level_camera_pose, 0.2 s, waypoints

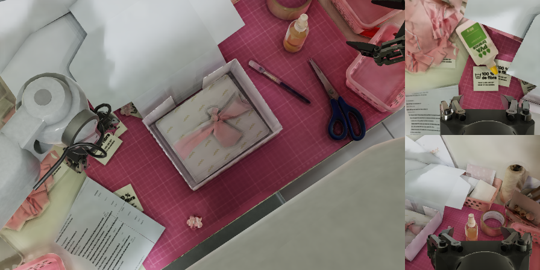R 275 867 383, -67 61 42, 54 0 84, 89. L -192 987 184, 0 100 0, 58 0 81, 71. Camera 1068, 0 98 21, 100 0 0
R569717346433561542554500584089 L452747296500600500558500581071

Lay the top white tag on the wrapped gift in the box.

L453751298500600500558500582071
